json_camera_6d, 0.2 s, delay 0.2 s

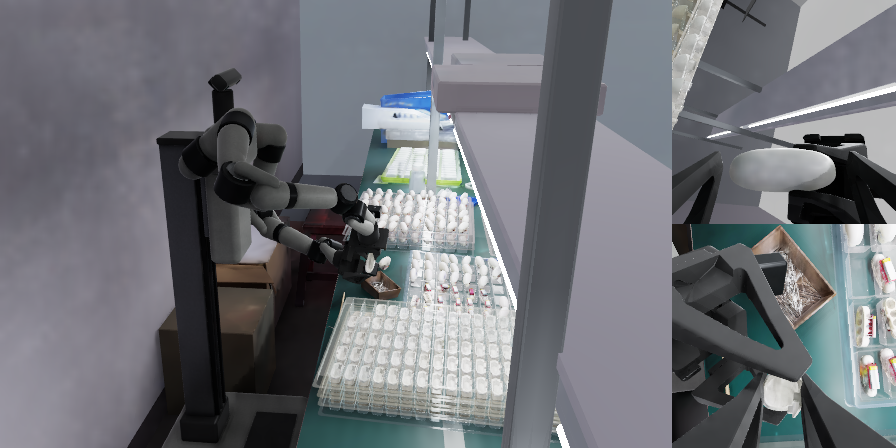R 99 89 1759, 12 62 78, 97 8 -21, 22. L 95 105 1765, 62 -1 -78, 24 -95 20, 79. Camera 859, 0 -94 -34
{"right": {"position": [0.099, 0.089, 1.759], "rotation": [0.192, -0.784, 0.591, 0.974, 0.078, -0.212], "gripper": 0.022}, "left": {"position": [0.095, 0.105, 1.765], "rotation": [0.742, 0.316, 0.591, 0.244, -0.949, 0.201], "gripper": 0.079}}

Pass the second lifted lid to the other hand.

{"right": {"position": [0.099, 0.089, 1.759], "rotation": [0.193, -0.783, 0.591, 0.974, 0.078, -0.214], "gripper": 0.019}, "left": {"position": [0.097, 0.108, 1.769], "rotation": [0.742, 0.310, 0.594, 0.243, -0.951, 0.193], "gripper": 0.080}}
